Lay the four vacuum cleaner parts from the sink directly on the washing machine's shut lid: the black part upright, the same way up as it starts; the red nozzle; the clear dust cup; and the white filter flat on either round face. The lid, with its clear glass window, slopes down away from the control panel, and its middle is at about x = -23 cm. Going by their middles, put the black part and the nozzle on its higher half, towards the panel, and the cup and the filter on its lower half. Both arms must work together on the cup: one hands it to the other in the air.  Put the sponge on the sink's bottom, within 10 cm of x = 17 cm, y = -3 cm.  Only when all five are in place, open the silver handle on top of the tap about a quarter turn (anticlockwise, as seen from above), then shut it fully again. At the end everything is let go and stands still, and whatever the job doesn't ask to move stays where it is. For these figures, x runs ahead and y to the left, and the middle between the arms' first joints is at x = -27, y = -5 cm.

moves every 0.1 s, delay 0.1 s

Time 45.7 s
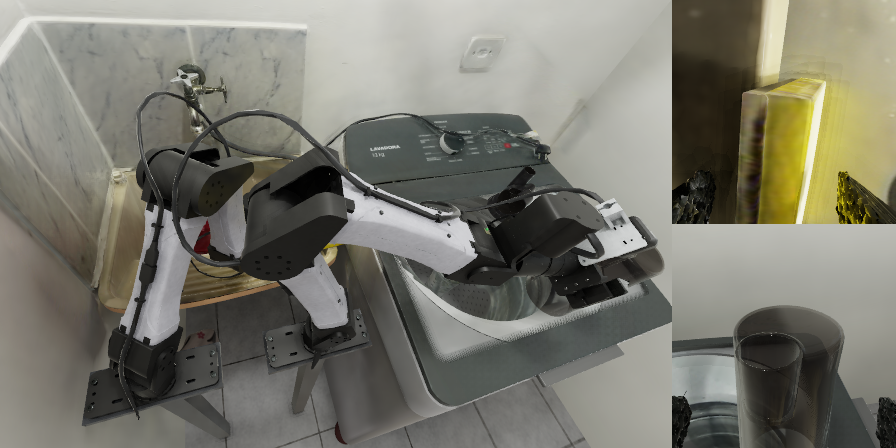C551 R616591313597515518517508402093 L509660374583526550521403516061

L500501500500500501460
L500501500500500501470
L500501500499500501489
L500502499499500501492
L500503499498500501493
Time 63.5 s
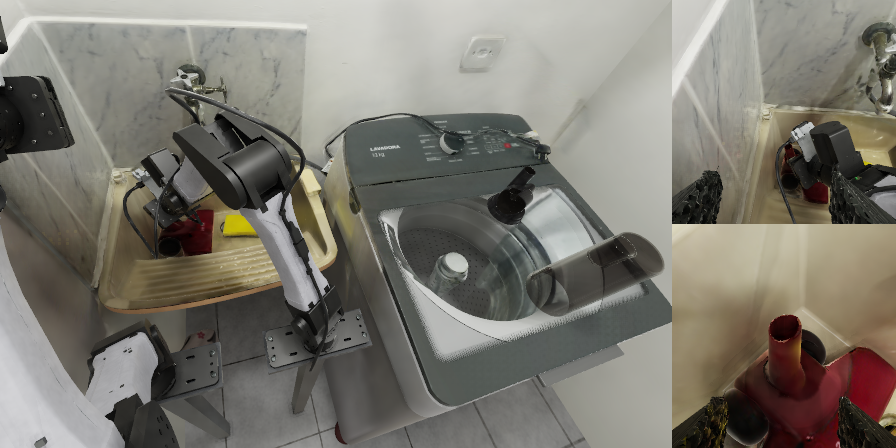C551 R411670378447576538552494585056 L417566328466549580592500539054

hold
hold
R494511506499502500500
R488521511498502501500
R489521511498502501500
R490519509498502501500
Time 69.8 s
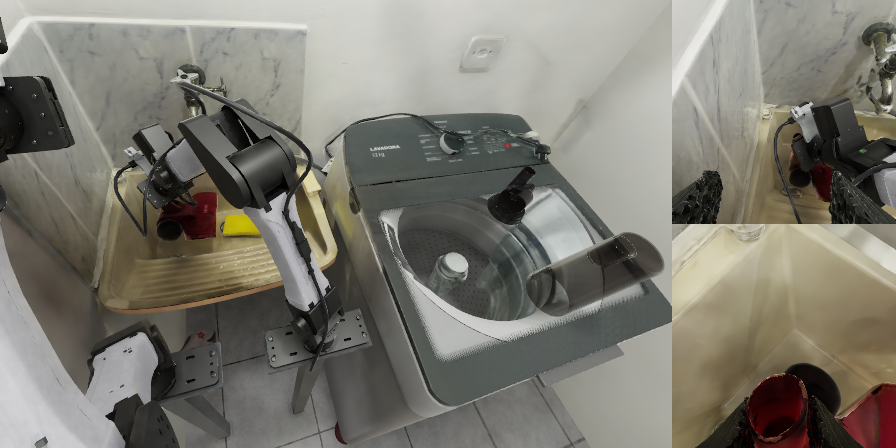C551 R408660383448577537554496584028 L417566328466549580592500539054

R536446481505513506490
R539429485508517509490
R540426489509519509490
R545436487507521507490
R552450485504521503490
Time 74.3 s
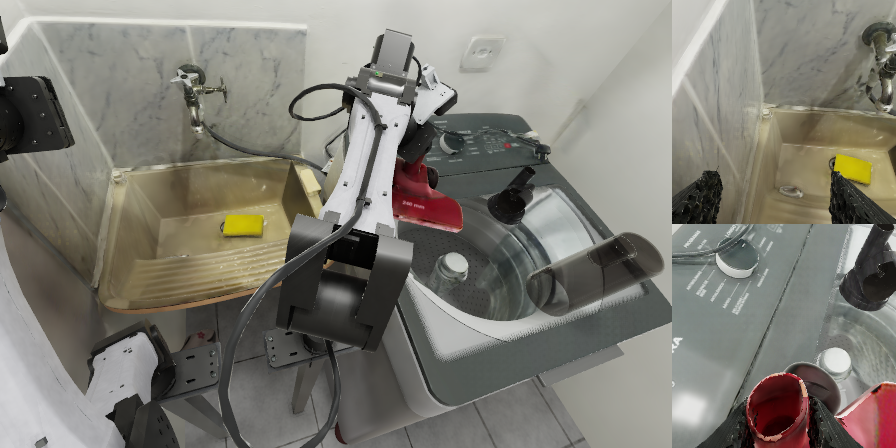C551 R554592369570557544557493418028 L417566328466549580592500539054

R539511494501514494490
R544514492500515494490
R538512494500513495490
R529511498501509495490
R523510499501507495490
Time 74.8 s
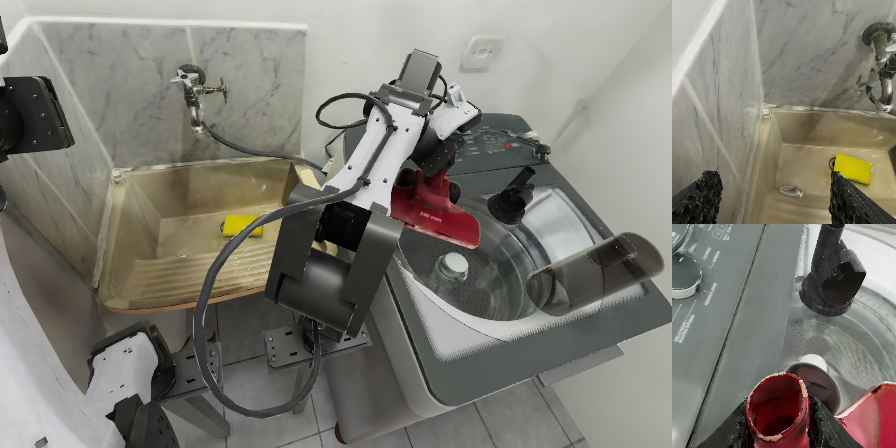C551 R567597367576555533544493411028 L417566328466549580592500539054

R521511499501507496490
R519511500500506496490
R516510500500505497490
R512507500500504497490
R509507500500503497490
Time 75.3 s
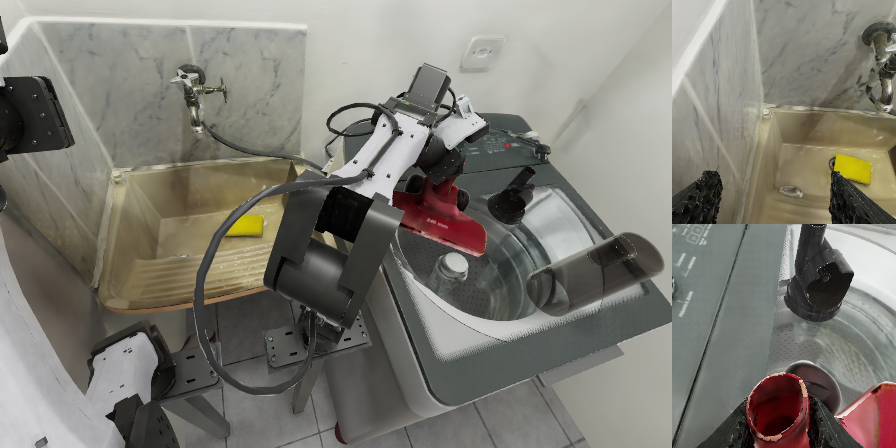C551 R572601366579554529539493408028 L417566328466549580592500539054

R507508501500503497490
R506511501500503497490
R506512500500503497490
R506510500500503497490
R505507500500503497490
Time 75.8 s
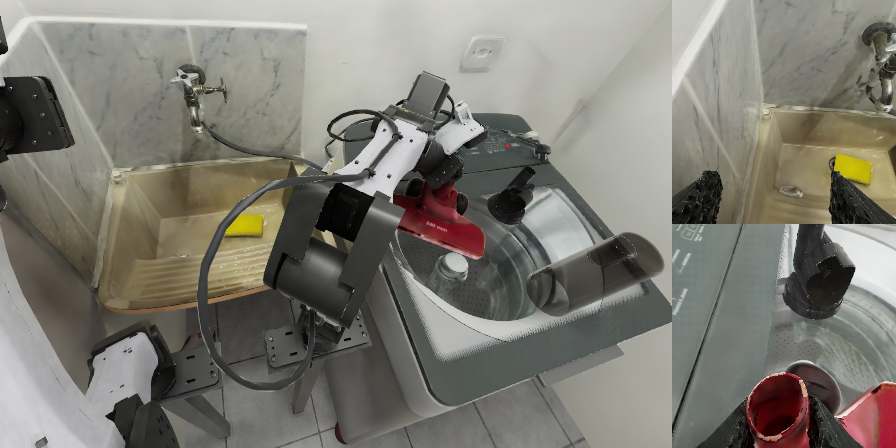C551 R573604366579554529538493408028 L417566328466549580592500539054

R505502500500503497490
R505502500500503497490
R505502499500503497490
R505502499500503497490
R505502499500502498490
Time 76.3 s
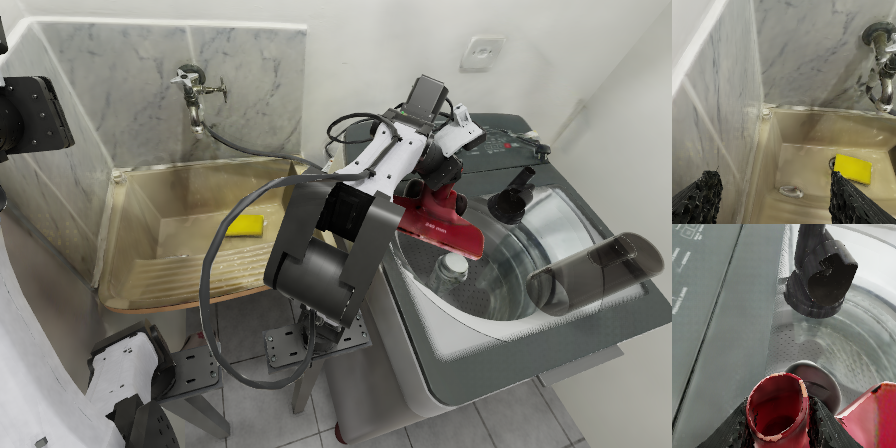C551 R573605366579553529538493408028 L417566328466549580592500539054

R504501498499502498490
R503499497499502498490
R503498497
R502499497
R501500498
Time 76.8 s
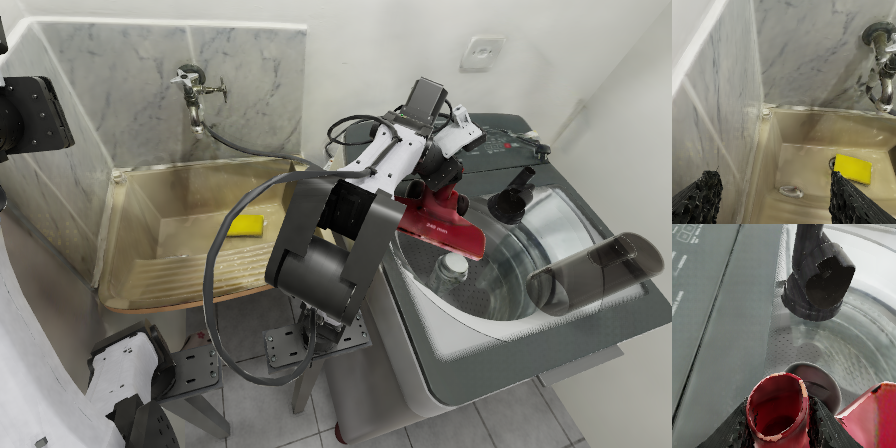C551 R574605367581552528537492407028 L417566328466549580592500539054

hold
hold
hold
hold
R499501500500500500540
R499501500500500500540
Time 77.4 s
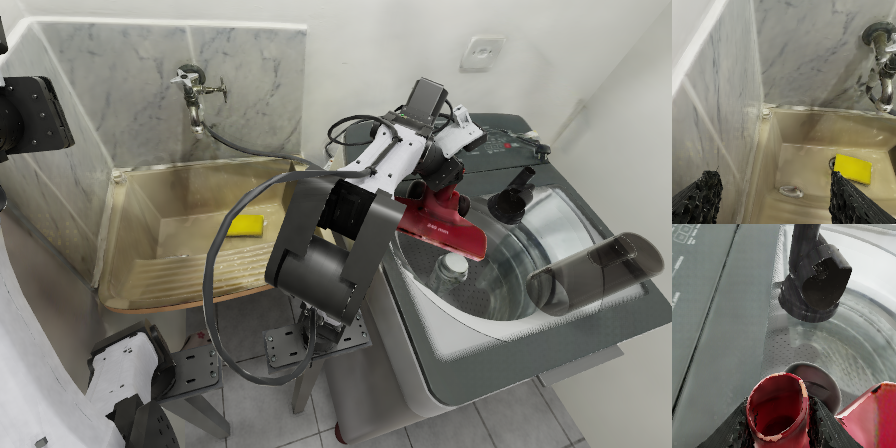C551 R574605366581552527536492407031 L417566328466549580592500539054

R499501500500500500540
R498504500499499502521
R497504500499499502516
R497504500499499502507
R498504500
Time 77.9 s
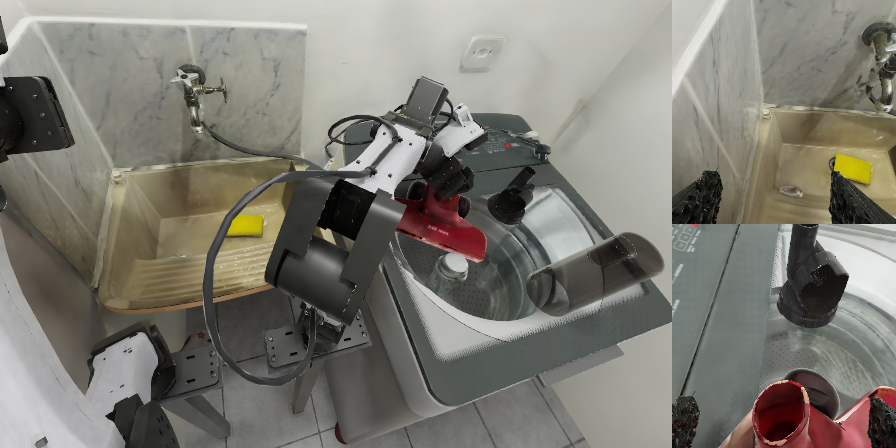C551 R575604366582550527535492407085 L417566328466549580592500539054

R498504500
R498504500
R485493496
R473481492
R463473490499496502500
R459464488502495500500
R464468485502496500500
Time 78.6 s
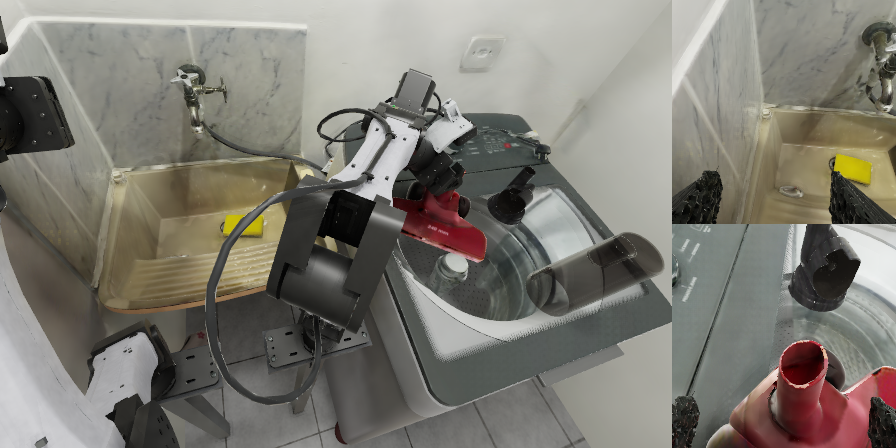C551 R567602366579553530541490409085 L417566328466549580592500539054

R463479485500493501500
R461486488499490502500
R463489489499489502500
R461489490499487502500
R460489492499486503500
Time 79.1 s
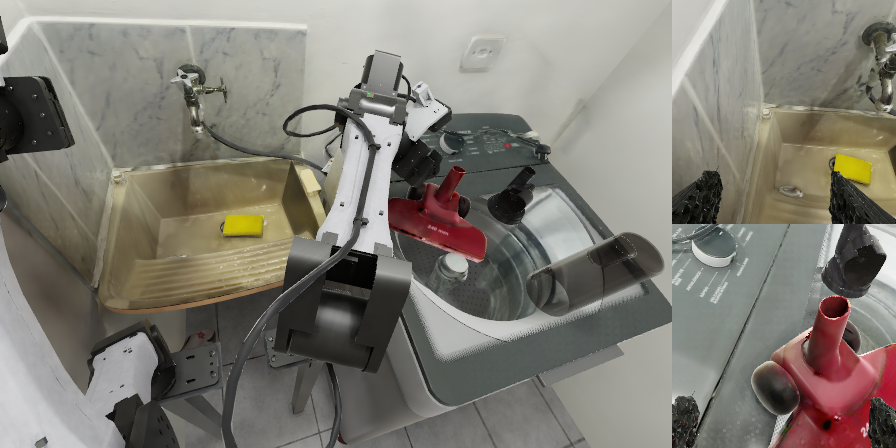C551 R551596364572555542555491417085 L417566328466549580592500539054

R463489493500487503500
R461489493500486503500
R459491493500485504500
R462492493500486504500
R462493492500487504500
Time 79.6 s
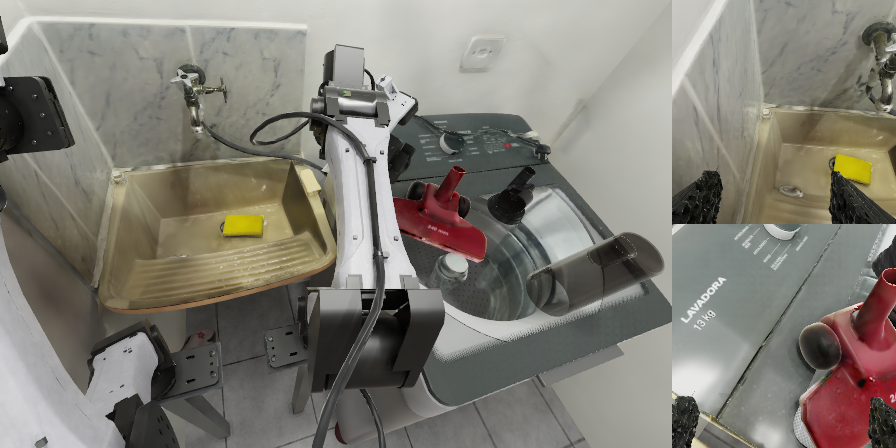C551 R534595363560559555573490432085 L417566328466549580592500539054

R460495492499486505500
R461495492499487504500
R462497491499487504500
R462500490498488504500
R463501491497488504500
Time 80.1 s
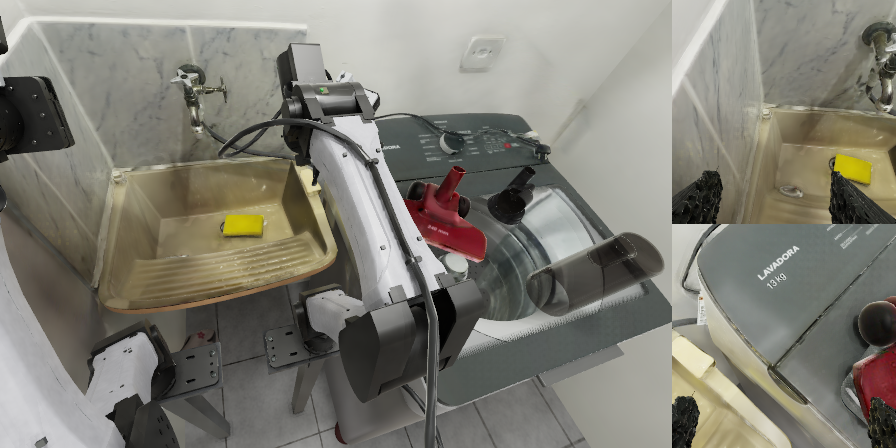C551 R517596362543563565587491451085 L417566328466549580592500539054

R463503491497489504500
R463506492496489504500
R460509492495488504500
R474505493496493503500
R473508493496493503500
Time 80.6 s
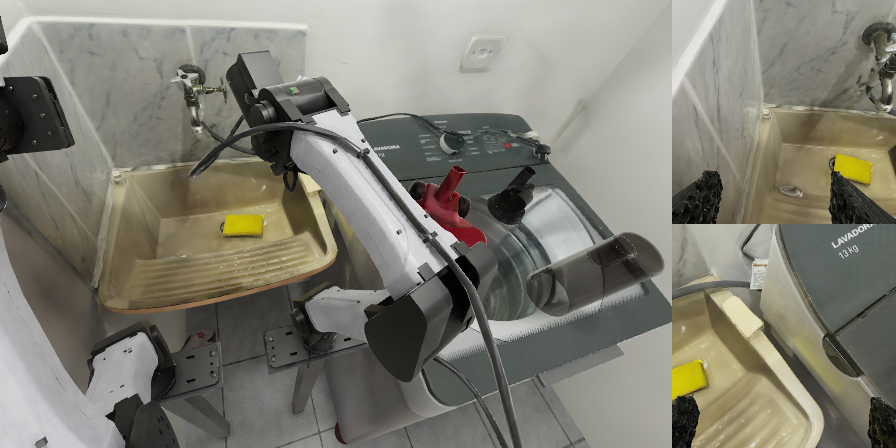C551 R501599360528567568595491469085 L417566328466549580592500539054

R470510492495492503500
R461514491493488504500
R471512492494492503500
R472515492493492503500
R468518491493491503500
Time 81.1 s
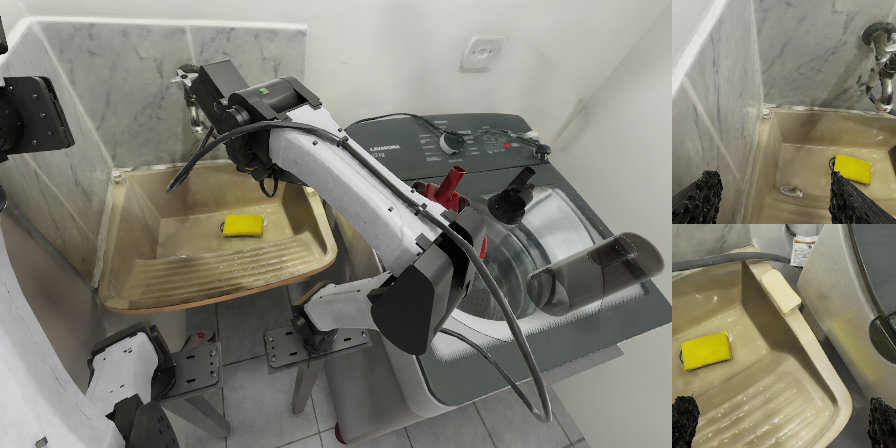C551 R489603358518571567598492482085 L417566328466549580592500539054

R461523490491489503500
R469519493493492503500
R469520494493493503500
R466522495493492504500
R458526494492490504500
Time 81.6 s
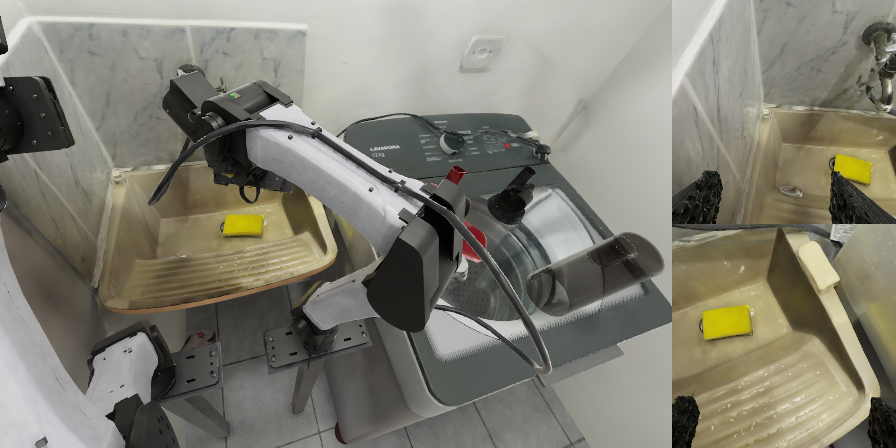C551 R478609355510577563599491495085 L417566328466549580592500539054

R467521495493492503500
R466522496493493504500
R465524496492492504500
R459529496490490503500
R468524496492492503500
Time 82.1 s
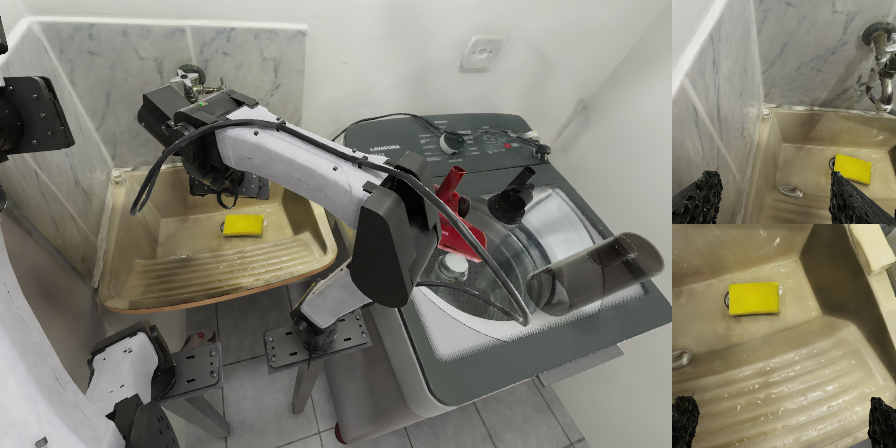C551 R467618354503583556600492506085 L417566328466549580592500539054

R467524497491492503500
R466525498491492503500
R460531499489491502500
R466523498491492503500
R465520500491492504500
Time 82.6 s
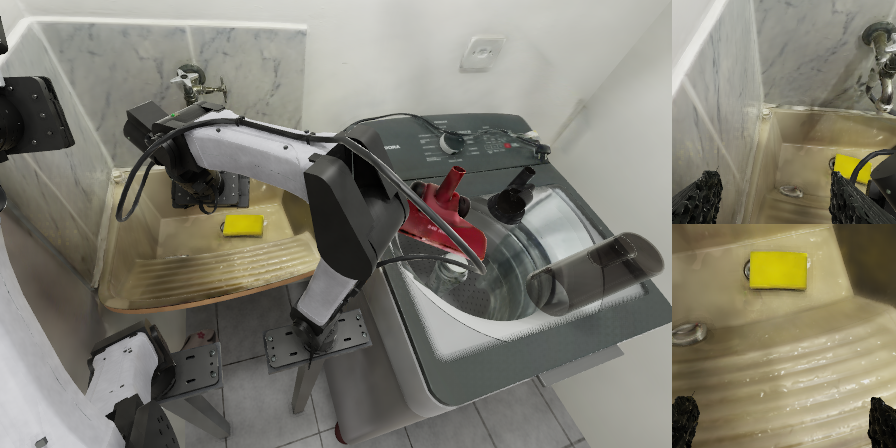C551 R456629354501589546599492514085 L417566328466549580592500539054

R462518502491493505500
R458524505489492505500
R466518504492494504500
R467519504491494504500
R466520507490495505500
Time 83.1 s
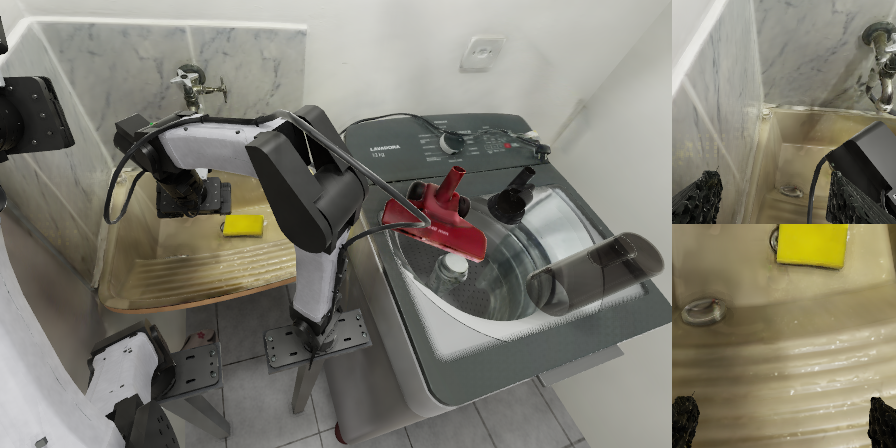C551 R446640354498594535598494521085 L417566328466549580592500539054

R461526510488495504500
R470521507490496504500
R471521506490496503500
R470522506489496504500
R465529510487496503500
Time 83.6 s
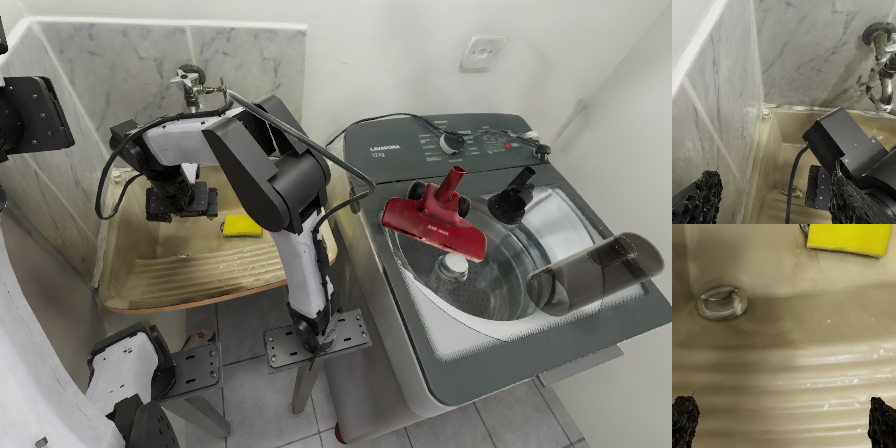C551 R437649357496597524597498525085 L417566328466549580592500539054

R474524506489497502500
R476526504488497502500
R475526503488497502500
R471532506486496502500
R480528502487497501500
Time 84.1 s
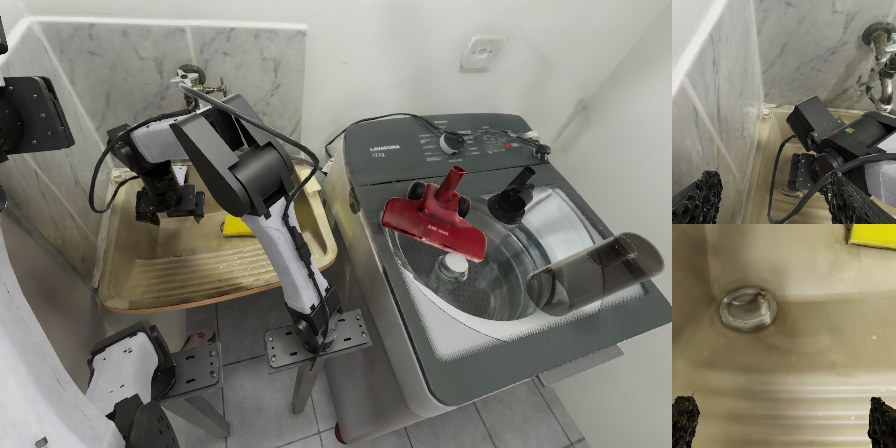C551 R426660361494599512596502527085 L417566328466549580592500539054

R483530500486496500500
R484531500485496500500
R482535501484496500500
R490531496485497498500
R496528492485497497500
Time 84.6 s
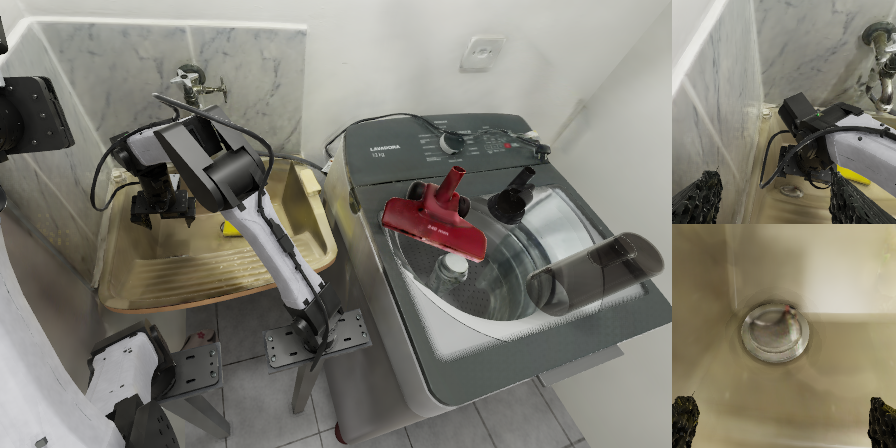C551 R417672366493600501595507530085 L417566328466549580592500539054

R497522491486497498500
R496520492487497498500
R499520491488498498500
R502518490488498497500
R503516490489498497500
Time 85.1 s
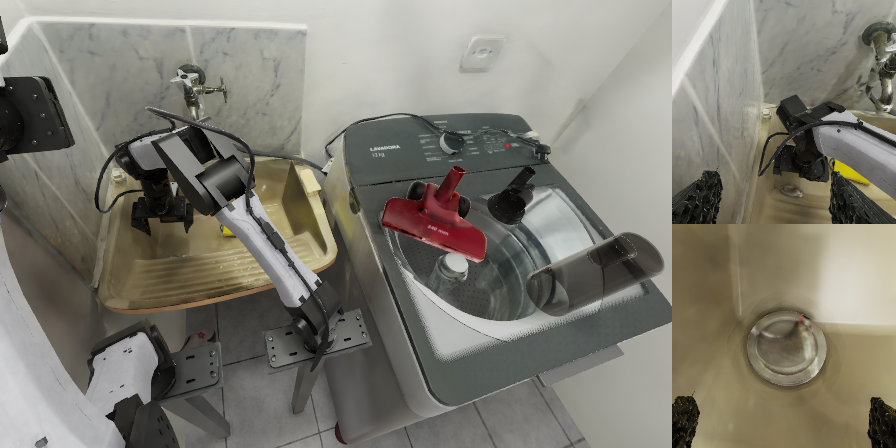C551 R414680367493600493595509531085 L417566328466549580592500539054

R502514491490498498500
R503513491490499498500
R504513490490499497500
R503513491490499497500
R505511490491499497500
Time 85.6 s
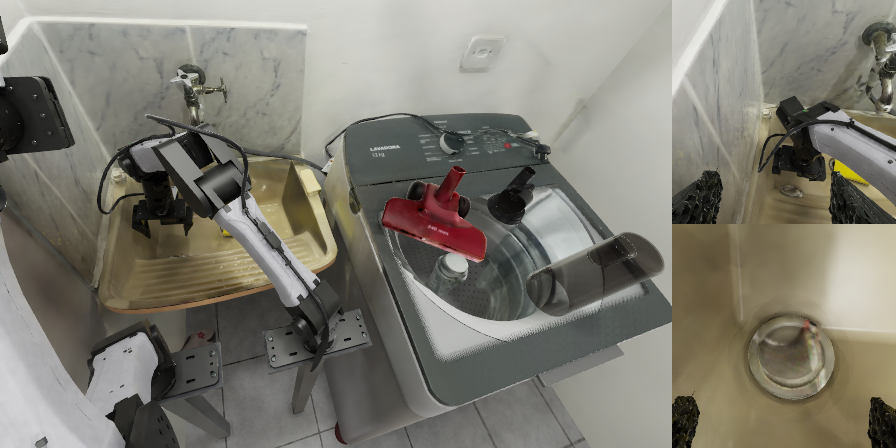C551 R412684367493599489594510532085 L417566328466549580592500539054

R506509489491499497500
R508506488492499497500
R507506489492500498500
R507506489493500498500
R507506489493500497500
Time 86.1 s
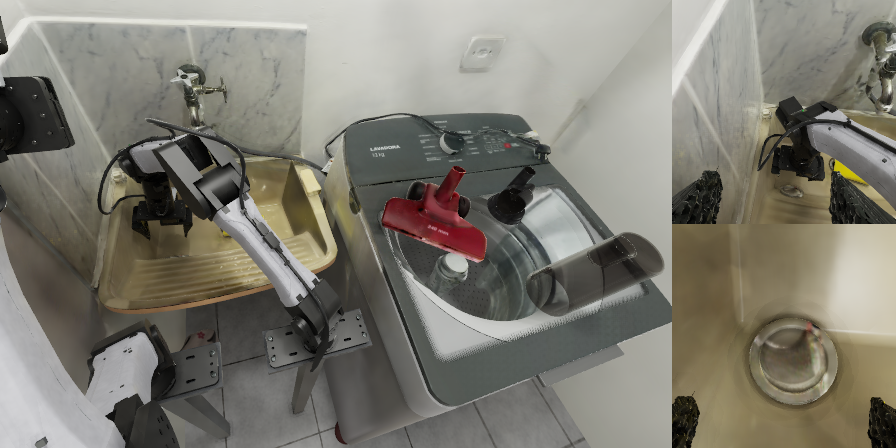C551 R412685367494599487594510533085 L417566328466549580592500539054

R507506490494500497500
R505505492495500498500
R502501496497500499500
hold
R499498501
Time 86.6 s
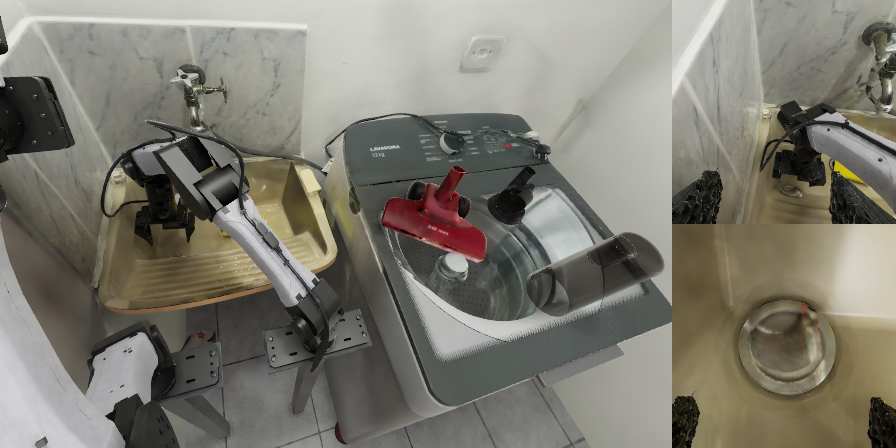C551 R414686364496598481594510532085 L417566328466549580592500539054

hold
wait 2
R502514499501502500500
R503525498501504500500
R504529497501505500500
R501531498501505501500
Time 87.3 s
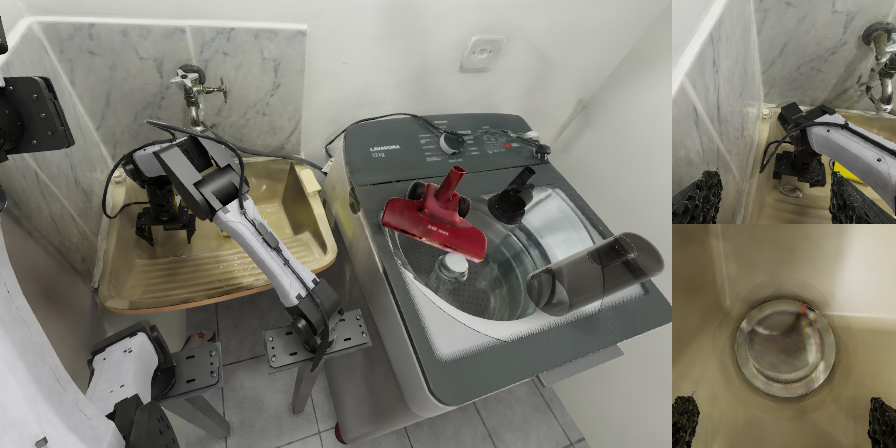C551 R415689364497598480594509531085 L417566328466549580592500539054

R497529500502504502500
R494526500502503502500
R495520500502503502500
R495517499502503502500
R495515498502502502500
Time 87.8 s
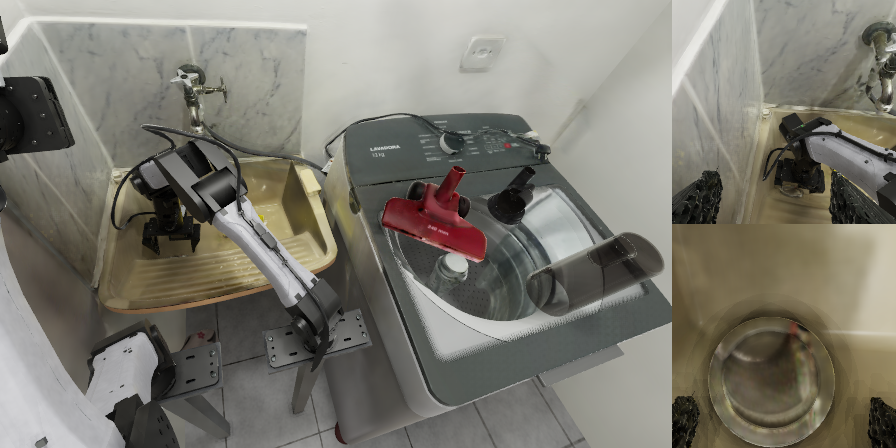C551 R416697363497598480595509529085 L417566328466549580592500539054

R495515498
R497517497
R497517496
R497517496
R497514496
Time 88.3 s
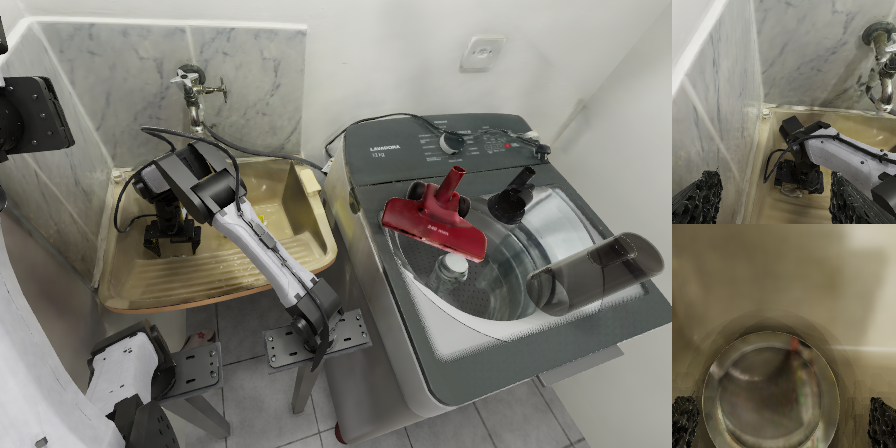C551 R415700363496598481595510529085 L417566328466549580592500539054

R497512496
R497509496
R497508496
R497508496
R498508496
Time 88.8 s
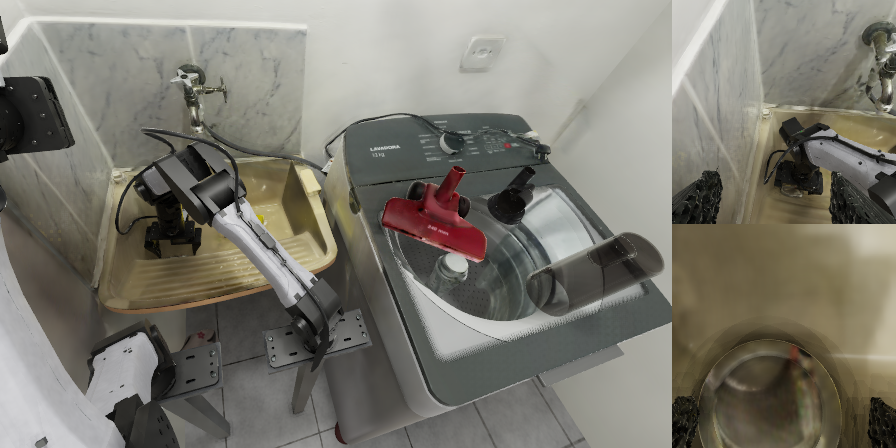C551 R415702363495598481595510529085 L417566328466549580592500539054

R498506496
R498504497
R498501499
hold
hold
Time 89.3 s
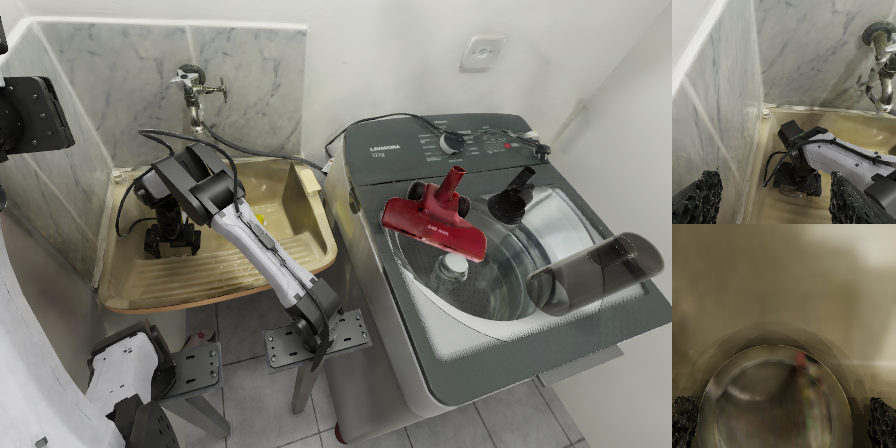C551 R415703363494598482596510528085 L417566328466549580592500539054

hold
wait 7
R501500499499500499495
R501500499499500499495
R501500499500500499492
R501500499500500499492
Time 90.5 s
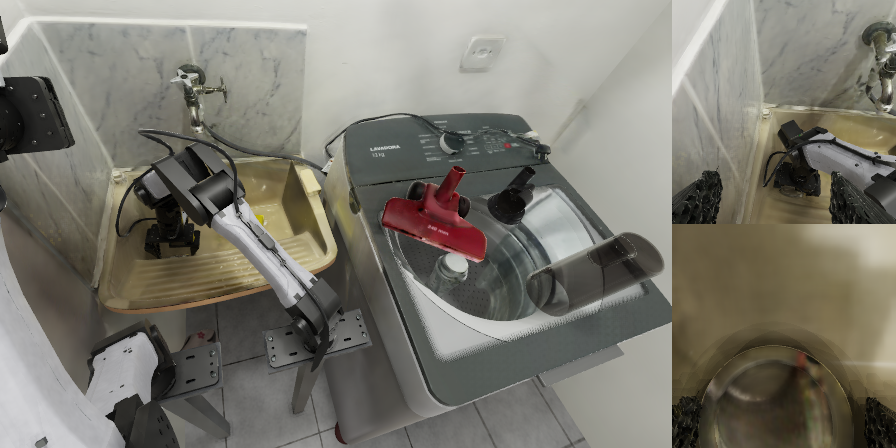C551 R414704363494598482596510527080 L417566328466549580592500539054

R501500499500500499492
R501500499499500499492
R501500499500500500492
R500500499500500500492
R501500499500500500495
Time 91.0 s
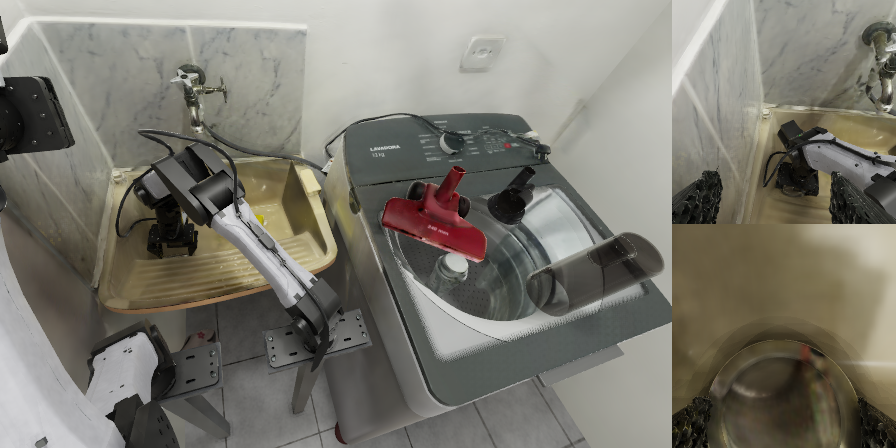C551 R415704363494598482596510528071 L417566328466549580592500539054

R500500499500500500495
R501492501500500500506
R502485503
R504474505
R506464506
R510450506
R513437505
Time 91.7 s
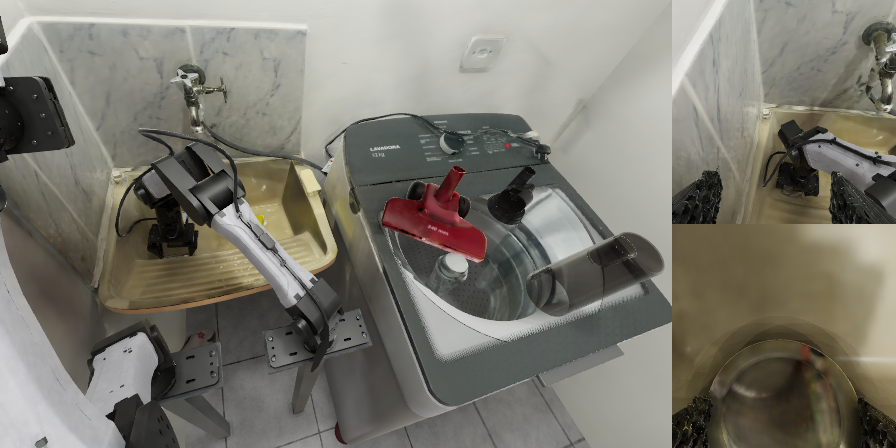C551 R415702362496598481596509528070 L417566328466549580592500539054

R513430507
R511428512502500503500
R506444514503500504500
R503461512503499504500
R500474510503499504500
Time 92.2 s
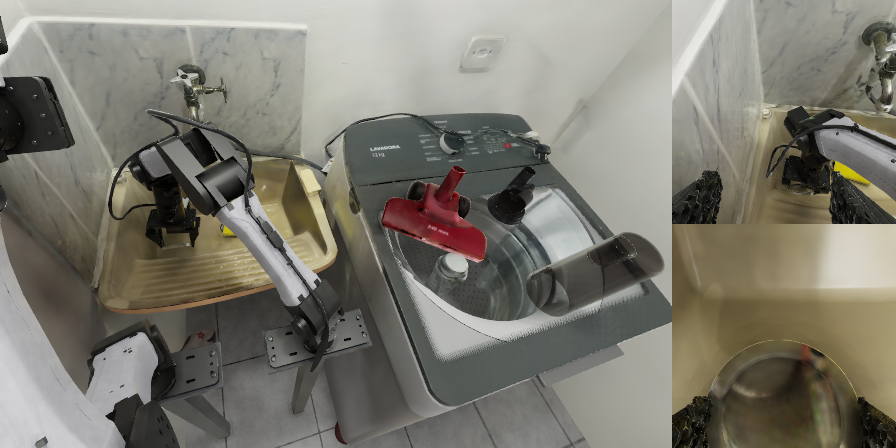C551 R420686361498598479596507526070 L417566328466549580592500539054

R498478510503499504500
R497478511504499505500
R497479511504499505500
R496480511504499505500
R496484510504499504500
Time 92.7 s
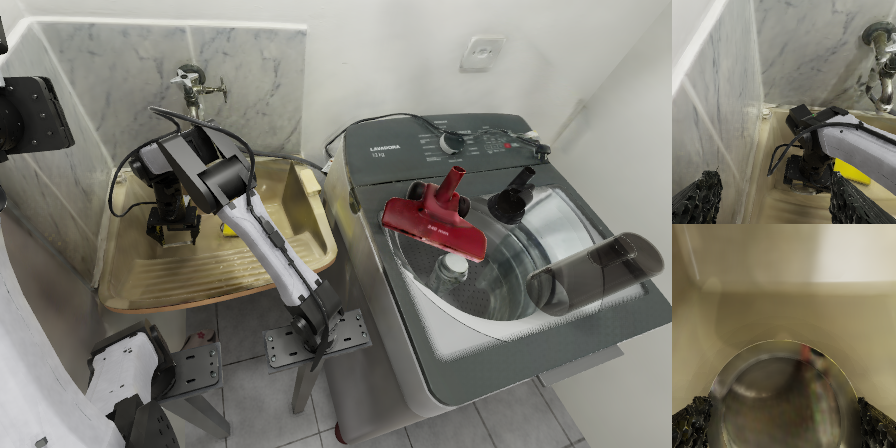C551 R421683362498598479596508527070 L417566328466549580592500539054

R497492506502499502500
R498499502
R499502501
R499502501
R499502501
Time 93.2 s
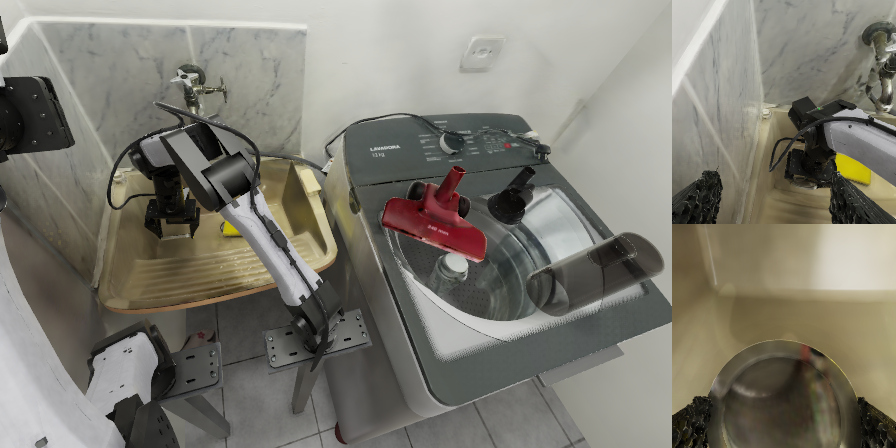C551 R420679364495598481595510528070 L417566328466549580592500539054

R499502501
R499502501
R499502500
R500503500
R501503499
R501503499
R507492493505500500500 L500500500500500500525
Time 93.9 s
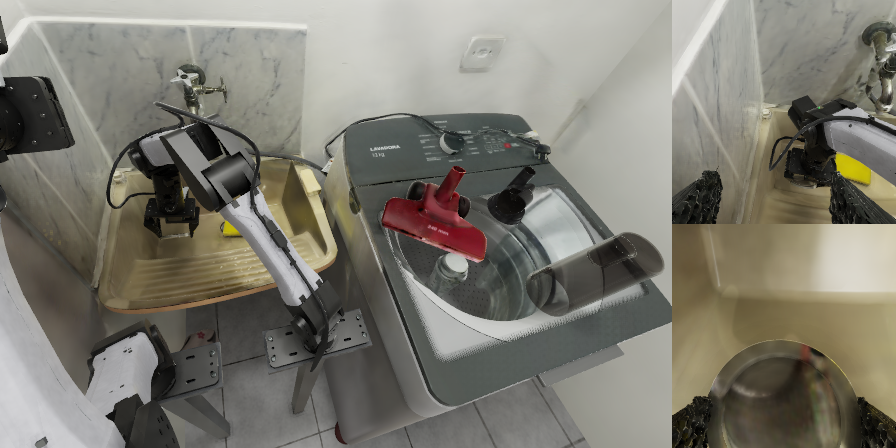C551 R420679364495598482595510528071 L417566328466549580592500539054

R514480488510499500500 L500500500500500500525
R520467484514498501500 L500500500500500500514
R508463494516498504500
R502460499520499506500
R506464499520499505500
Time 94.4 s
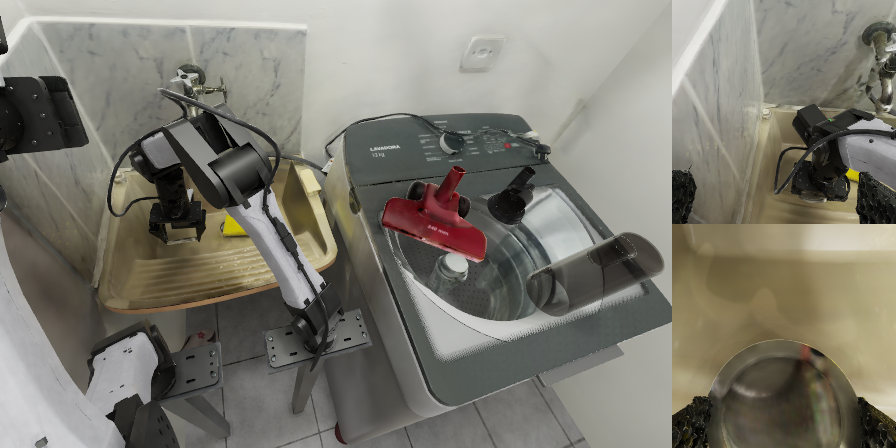C551 R427672357497599487595507531071 L417566328466549580592500539079

R517466493520500503500
R511471497518500503500
R511468500519501504500
R514467501520502504500
R521465498520502503500
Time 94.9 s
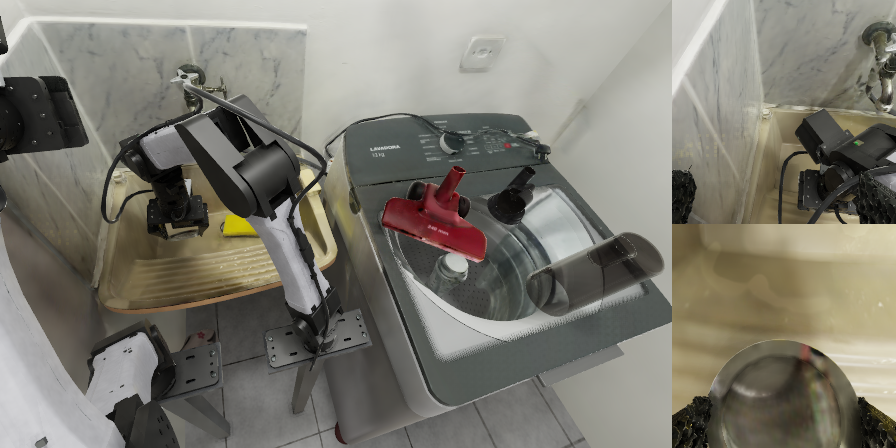C551 R433660352495600503593504536071 L417566328466549580592500539079

R515469501517503503500
R517469504517503503500
R523471504517504502500
R530469501518505501500
R522472503516504502500
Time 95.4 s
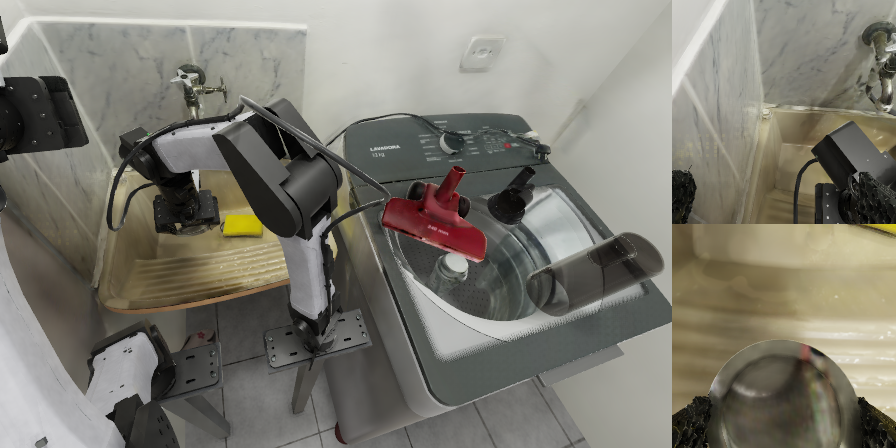C551 R442649350493598518593500536071 L417566328466549580592500539079

R524472505515505502500
R530474505514506500500
R538473505515508499500
R531477505513507499500
R534478508512508499500
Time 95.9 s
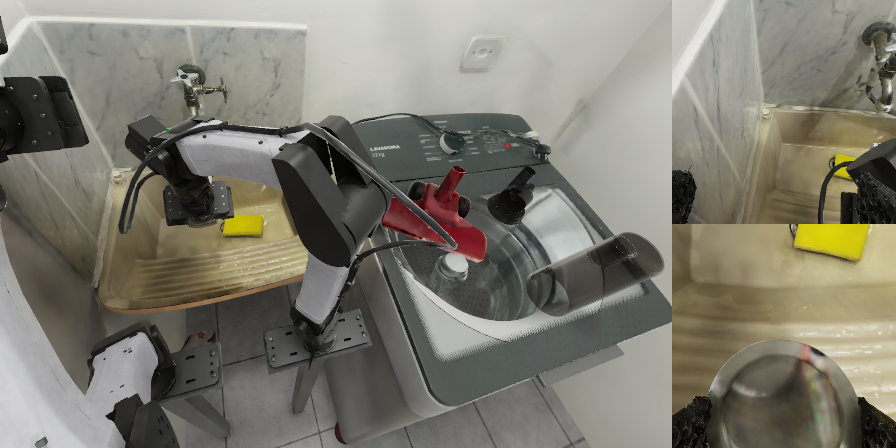C551 R450637350490594533594498533071 L417566328466549580592500539079

R537479510511509499500
R544477511512510499500
R536480510511509499500
R536481510511508499500 L501499508501503500500
R538482512510508498500 L502499516503506500500
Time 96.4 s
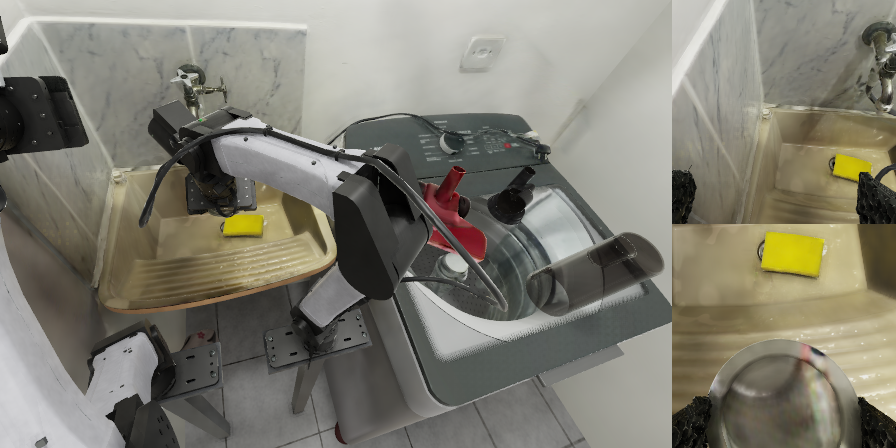C551 R462628351492590542597497525071 L417566328466549580592500539079

R544479513511509498500 L502499524505508500500
R536481511510507498500 L502500524505508500500
R535482510510507497500 L502498527505509500500
R537482511509507497500 L502496530506510500500
R542478513511508497500 L503496533507512500500
